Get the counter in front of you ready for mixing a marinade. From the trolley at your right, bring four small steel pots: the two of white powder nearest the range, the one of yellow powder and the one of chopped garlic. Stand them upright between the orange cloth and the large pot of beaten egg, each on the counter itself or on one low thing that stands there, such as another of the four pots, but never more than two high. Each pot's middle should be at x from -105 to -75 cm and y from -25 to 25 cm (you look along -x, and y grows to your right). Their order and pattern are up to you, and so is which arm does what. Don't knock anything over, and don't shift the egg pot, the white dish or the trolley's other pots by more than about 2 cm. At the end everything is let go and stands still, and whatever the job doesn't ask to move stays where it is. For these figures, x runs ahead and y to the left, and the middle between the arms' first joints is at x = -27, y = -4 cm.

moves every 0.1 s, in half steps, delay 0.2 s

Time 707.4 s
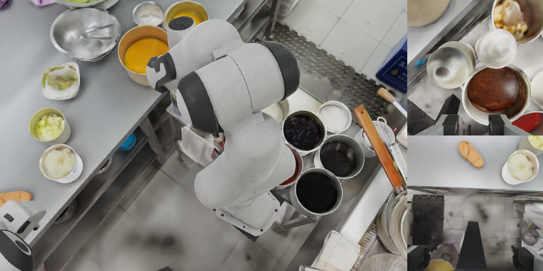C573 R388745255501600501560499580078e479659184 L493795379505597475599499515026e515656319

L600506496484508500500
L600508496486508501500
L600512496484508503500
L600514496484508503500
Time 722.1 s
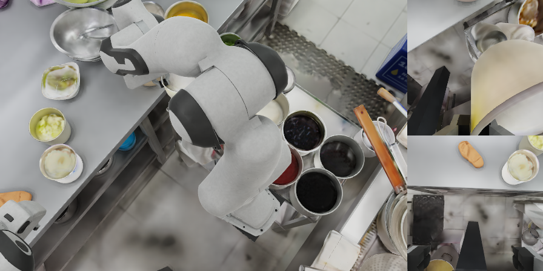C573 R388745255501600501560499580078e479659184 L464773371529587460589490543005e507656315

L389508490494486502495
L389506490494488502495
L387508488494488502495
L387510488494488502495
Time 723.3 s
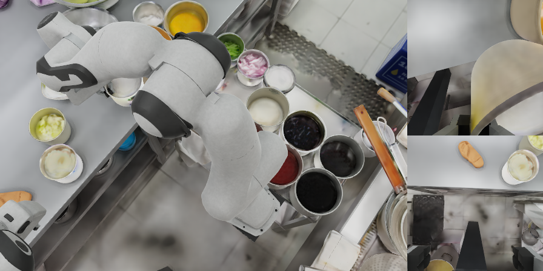C573 R388745255501600501560499580078e479659184 L423780365538587467577491563005e486668326

L449600500497494503495
L457604501
L467604504
L474596503
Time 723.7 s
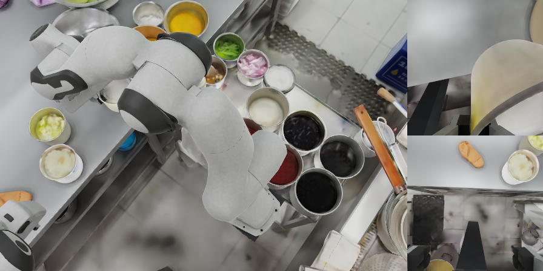C573 R388745255501600501560499580078e479659184 L418791365539586467575491565005e479675329

L478578502
L481564502
L481554502
L483546501
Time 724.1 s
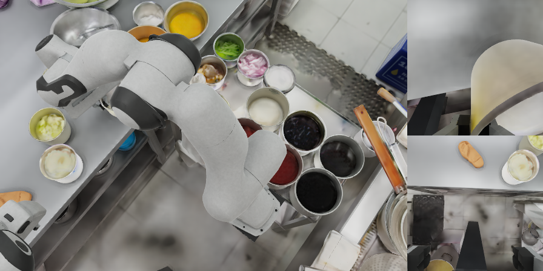C573 R388745255501600501560499580078e479659184 L417803365540585467575491566005e475681333

L484540503
L486536501
L486532501
L487532500
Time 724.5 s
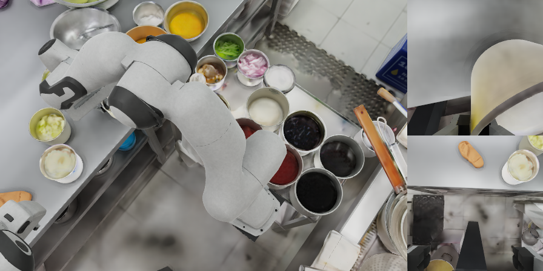C573 R388745255501600501560499580078e479659184 L416808365540586466575491566005e473684335

L487528500
L487528500
L488528502
L488524502
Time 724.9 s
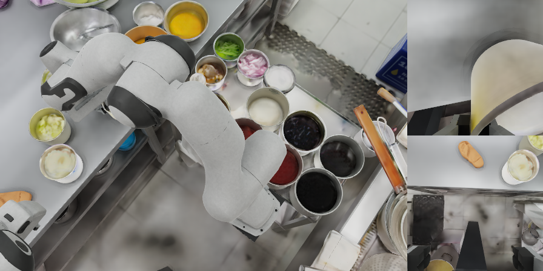C573 R388745255501600501560499580078e479659184 L416810365540586466575491566005e472686335

L488520502
L487516500
L487512500
L490510500
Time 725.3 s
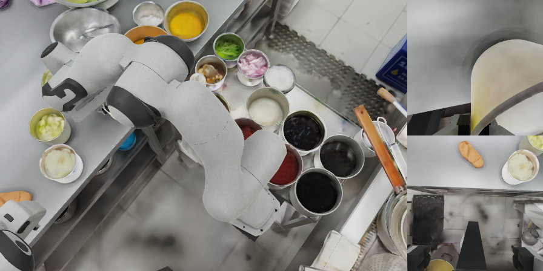C573 R388745255501600501560499580078e479659184 L416811365539586467575491566005e471687335

L493508498
L496504498
hold
hold
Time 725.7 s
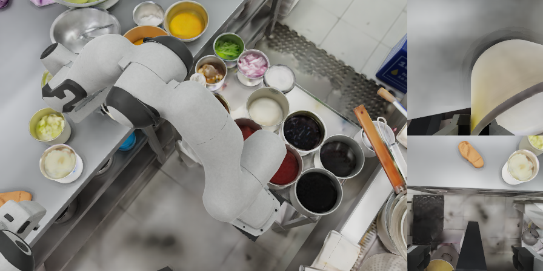C573 R388745255501600501560499580078e479659184 L414813365538586467575492566005e471687336

hold
hold
L500492497500500500522
L500486497500500500522
L500478497498500501520
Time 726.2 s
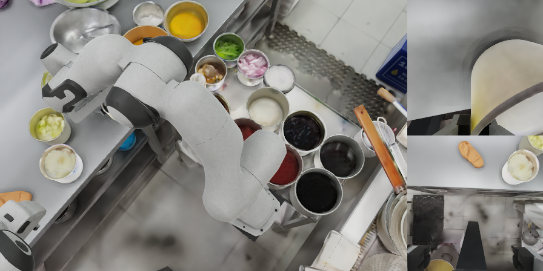C573 R388745255501600501560499580078e479659184 L414813365538586467575492566017e471687336

L503472495
L508448494494500502500
L511426491491500505500
L536400494488506507500
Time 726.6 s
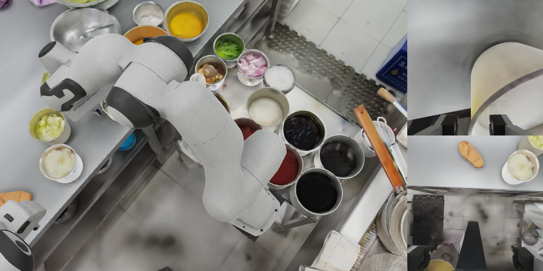C573 R388745255501600501560499580078e479659184 L413810366537587468575492565027e472685335

L563384495486510509500
L594408498488514507500
L615438499489518506500
L623468496491518505500
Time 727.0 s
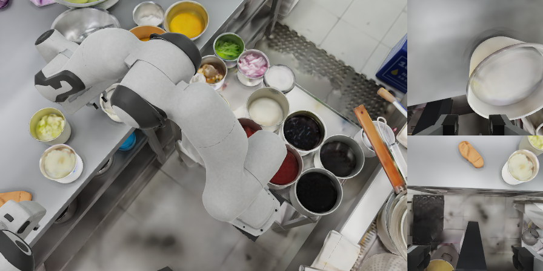C573 R388745255501600501560499580078e479659184 L416796368533587464579496561027e478679333

L623490493493520503500
L620500493495520504500
L615502492497520505500
L613502493498520507500
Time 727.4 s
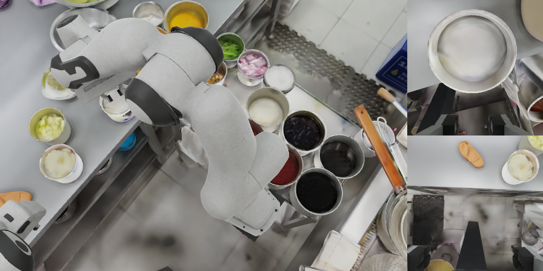C573 R388745255501600501560499580078e479659184 L433792370528586457587497550027e488670331

L613500496499522506500
L613498496499522506500
L613498496499522506500
L611498495499520506500
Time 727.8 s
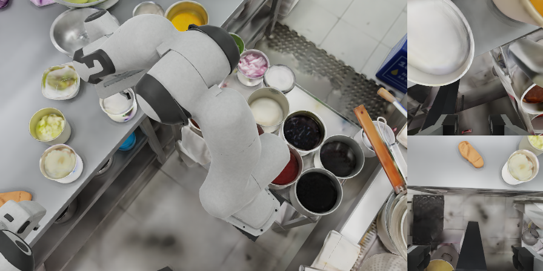C573 R388745255501600501560499580078e479659184 L448792372522586454592497539027e494666329

L609498494499520506500
L609500494499520506500
L607500496499522508500
L606500494499522508500
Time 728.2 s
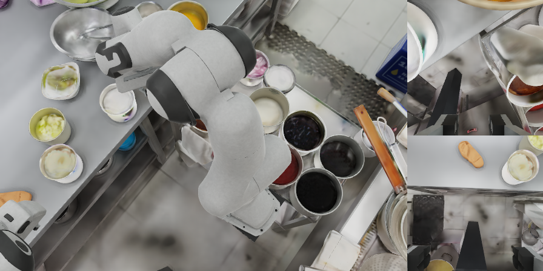C573 R388745255501600501560499580078e479659184 L461792374518586452596497529027e500663328

L606500494501522507500
L606502494501520507500
L603502494501520507500
L600502493501520507500
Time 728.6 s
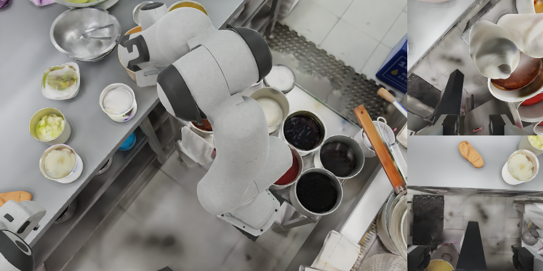C573 R388745255501600501560499580078e479659184 L478792376510586449599497515027e506661327

L600502493501522507500
L600502493501522507500
L600502493501522507500
L600504493501522507500
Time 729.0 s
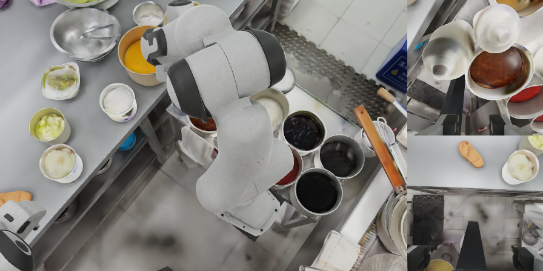C573 R388745255501600501560499580078e479659184 L491793378504586449600497504027e510660327

L599504495502520506500
L597504493502520506500
L597504493501520504500
L597504493501520504500
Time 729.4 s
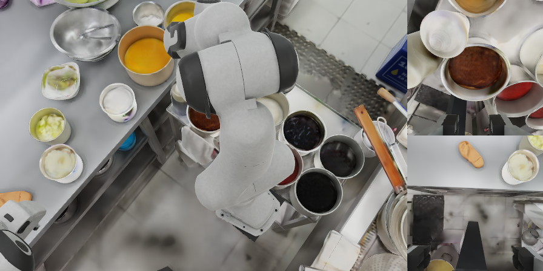C573 R388745255501600501560499580078e479659184 L507793380496586448599498489027e516659327

L599506495501520504500
L599506495501520504500
L599508495501520504500
L599510495501520504500
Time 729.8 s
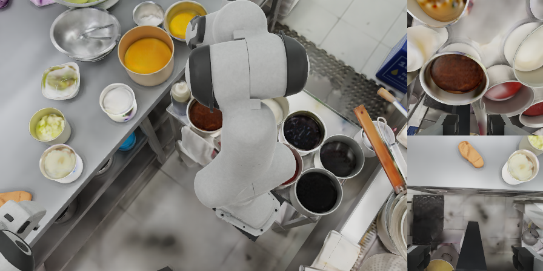C573 R388745255501600501560499580078e479659184 L522793381490586450597498476027e520659328

L598512497501518504500
L595514500499518506500
L596516504498518504500
L597518506498520504500
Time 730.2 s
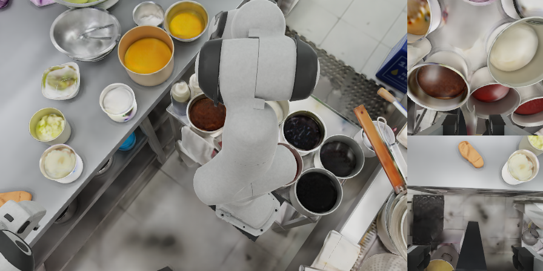C573 R388745255501600501560499580078e479659184 L536793381483586452594499465027e524659329

L597518506498520504500
L596518504497520505500
L596518504497520505500
L595518506495520507500
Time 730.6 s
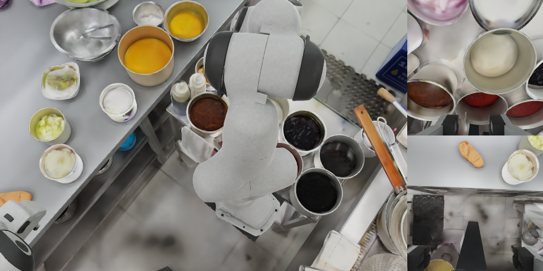C573 R388745255501600501560499580078e479659184 L549794383479587455589498455027e527661332

L595518506495520507500
L596518504495520507500
L596518504497520505500
L596518504498520507500
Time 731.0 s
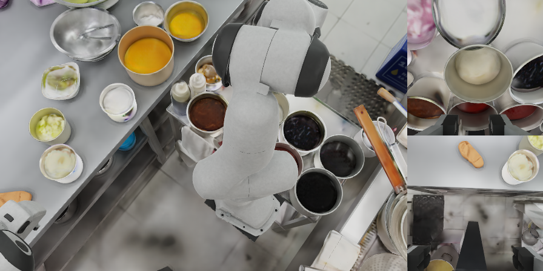C573 R388745255501600501560499580078e479659184 L565794384473587458582498442027e531664337

L596518504498520507500
L596518504496520508500
L597518506496520508500
L597520506496518508500
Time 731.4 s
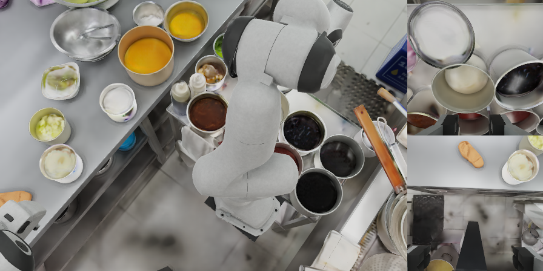C573 R388745255501600501560499580078e479659184 L578795385468587462575499434027e535667341

L596522507498518507500
L597522506498518507500
L599522507498520507500
L599522507498520507500
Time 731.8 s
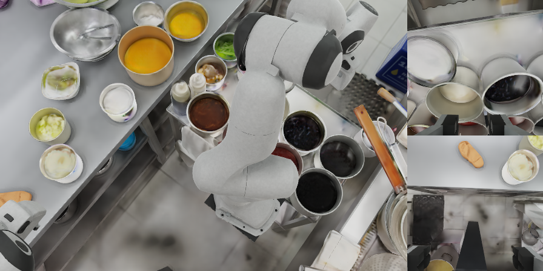C573 R388745255501600501560499580078e479659184 L594796387463587467565499424027e542673347

L599522505498520507500
L601524503498520507500
L598524503498518507500
L599526495498518507500
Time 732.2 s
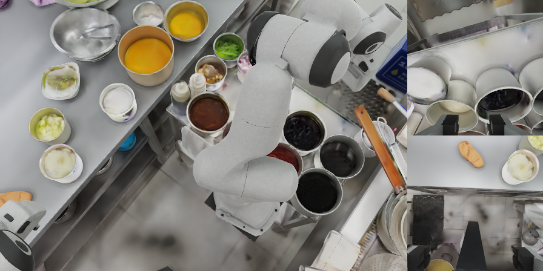C573 R388745255501600501560499580078e479659184 L607797388459586471557499418027e548679350

L598530487498516507500
L596532482498516507500
L593534471498512507500
L589536464498510507500
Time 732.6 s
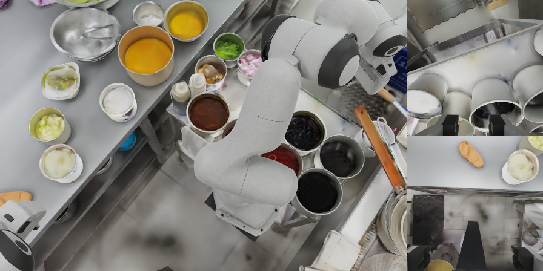C573 R388745255501600501560499580078e479659184 L621798387456586475548499412027e557686352

L585538459499508506500
L579540451499504506500
L576542444501502507500
L570542438501498507500
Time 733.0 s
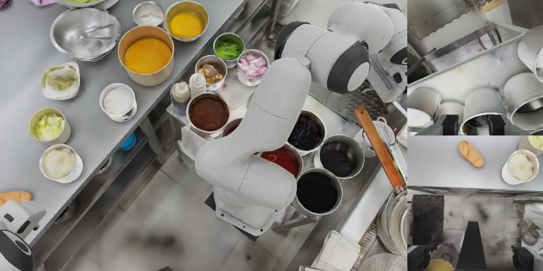C573 R388745255501600501560499580078e479659184 L635802380454586477542498409027e566693352

L570542433501498507500
L548534451501496507500
L543532455501496507500
L537530460502496506500
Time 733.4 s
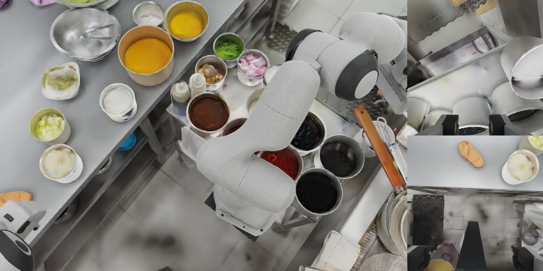C573 R388745255501600501560499580078e479659184 L645807372454586478541498409027e572699350

L536528458501494504500
L526524466502496506500
L525522467502496506500
L522520470501496507500
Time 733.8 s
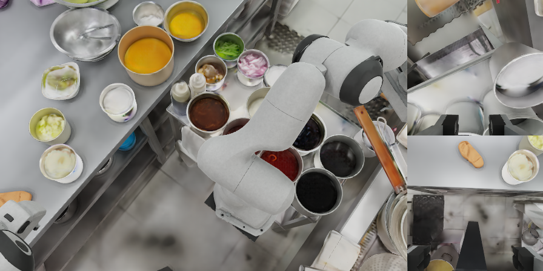C573 R388745255501600501560499580078e479659184 L649809368454586478541499409027e575702349

L519520472501496507500
L517520473499496506500
L515518475501494504500
L514518476501494504500
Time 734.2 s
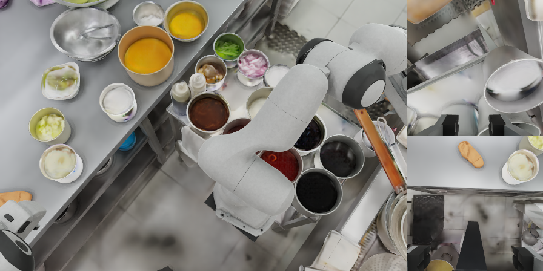C573 R388745255501600501560499580078e479659184 L652810365453586478541499409027e577704348

L514516476501494504500
L515516475501496504500
L513516474499496506500
L510514477499496506500
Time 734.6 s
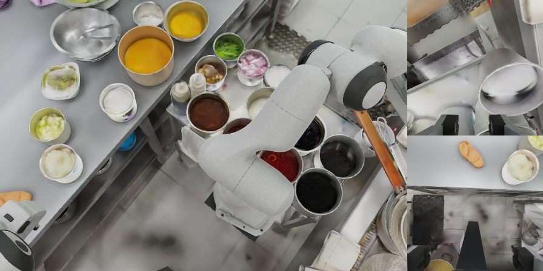C573 R388745255501600501560499580078e479659184 L654811364454586478541499409027e579705348

L505514481501496507500
L503512485501494507500
L501512486501494504500
L500510487501494504500
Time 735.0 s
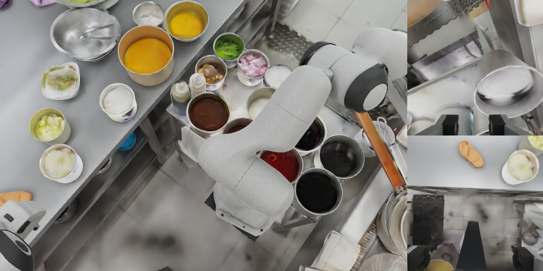C573 R388745255501600501560499580078e479659184 L655811363453586478541499409027e579706347

L500510487501496504500
L500510487
L501508489
L501504494
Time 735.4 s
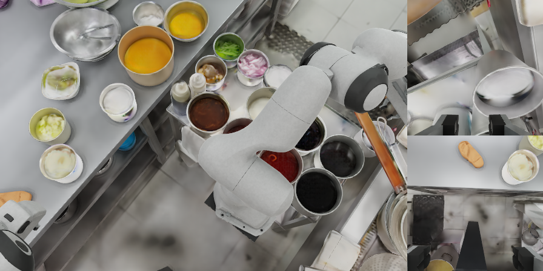C573 R388745255501600501560499580078e479659184 L655812362453585478542500409027e580706347

hold
L500498503
L500496503
hold
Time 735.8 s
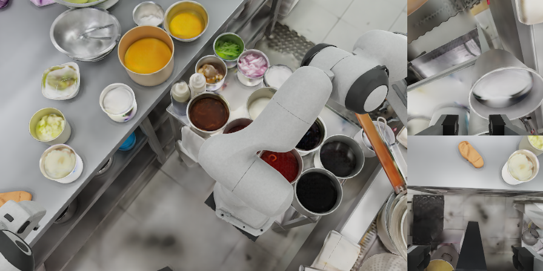C573 R388745255501600501560499580078e479659184 L655813361452585477543500410027e580707347

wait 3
L493510501
L487520500500500497500
L477538498
L468554495503500495500
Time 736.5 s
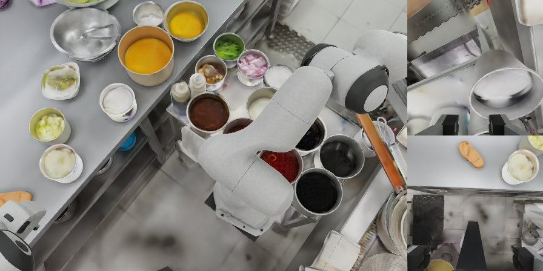C573 R388745255501600501560499580078e479659184 L655813361452585477543500410027e580707348

L464564493505500493500
L465562492503500495500
L468552492503500495500
L479534496
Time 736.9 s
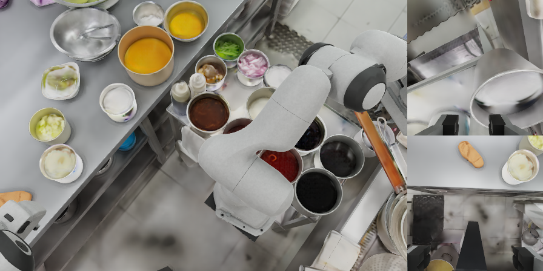C573 R388745255501600501560499580078e479659184 L651820360453585477543500410027e579708349

L482528497503500495500
L483524498
L483524498
L483526498
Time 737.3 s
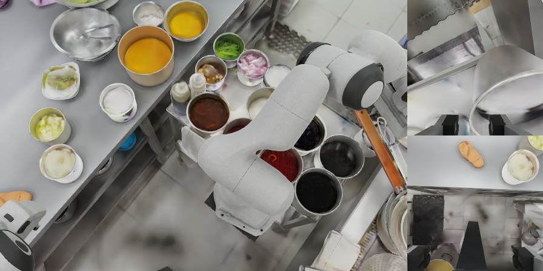C573 R388745255501600501560499580078e479659184 L649825359453585477543499410027e579709350

L487522500
L487522500
L487522500
L487522500
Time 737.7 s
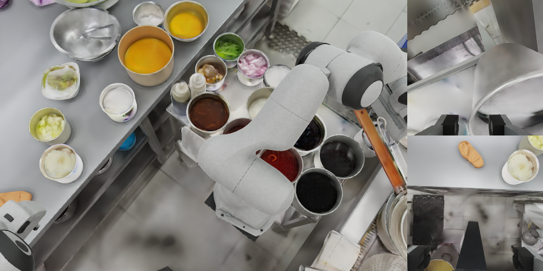C573 R388745255501600501560499580078e479659184 L648827358453586477543499410027e578709350

L488518502
L490514503
L493512503
L493510503
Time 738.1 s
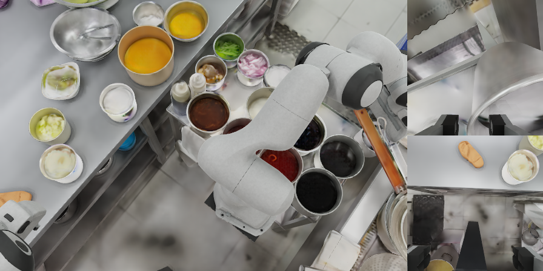C573 R388745255501600501560499580078e479659184 L647828358453585477543499410027e578710350

L491508502
L493502501
L496498501
L498494501
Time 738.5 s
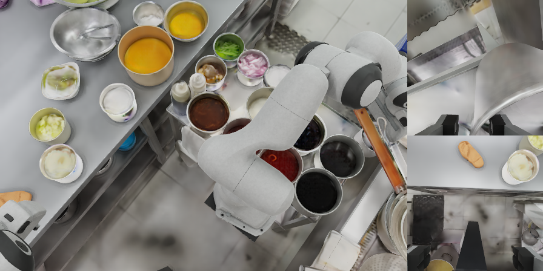C573 R388745255501600501560499580078e479659184 L646830358455586478543499410027e578710351

L498492501
L500492500
L500494500
hold
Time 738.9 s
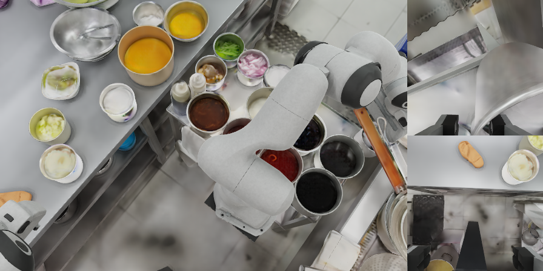C573 R388745255501600501560499580078e479659184 L646830358455587478543499410027e578709351

hold
hold
hold
L502502499500500500473
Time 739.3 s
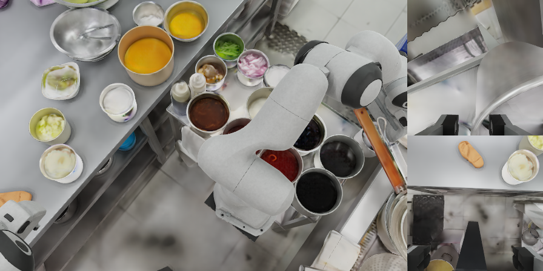C573 R388745255501600501560499580078e479659184 L646829358455587478543500410027e578709351

L502502499500500500473
L503502500500500500489
hold
hold
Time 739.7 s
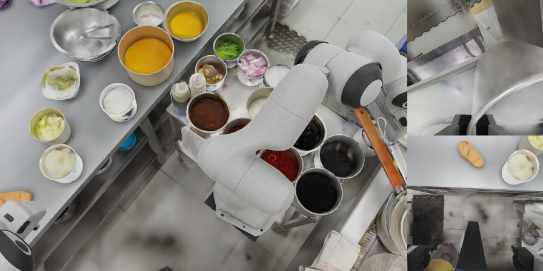C573 R388745255501600501560499580078e479659184 L646829358455587479543500410004e578709351

hold
L506494511
L512486521496500498497
L521470542493500498497
L526454561489500496497
L503452577487500497498
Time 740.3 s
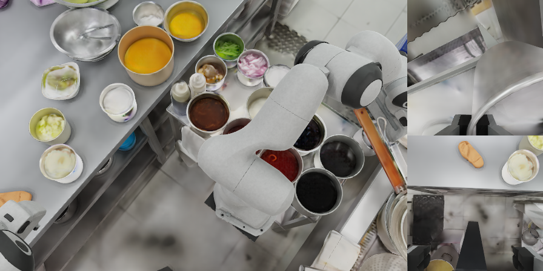C573 R388745255501600501560499580078e479659184 L647828360456587479543500410003e577709351

L479456582486500499498
L459462577486500499498
L447464574486502499498
L440462569487502500498
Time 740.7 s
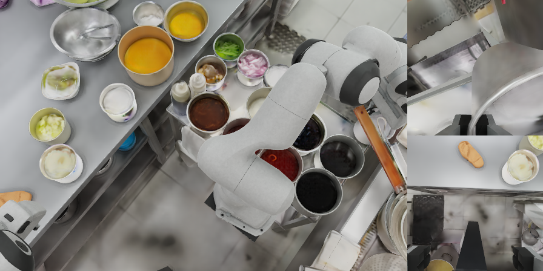C573 R388745255501600501560499580078e479659184 L646824371457588478544499410003e575708353

L441460563489504499498
L438458560489504499498
L435456560490504500498
L434456559490504500498
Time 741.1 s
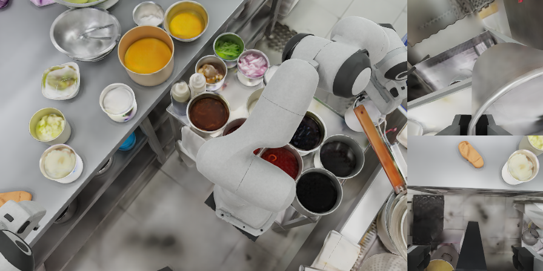C573 R388745255501600501560499580078e479659184 L638822383458587476544496411003e570707357

L433452560490504500498
L431450558490506500498
L433448557492506499498
L438436550492506499498
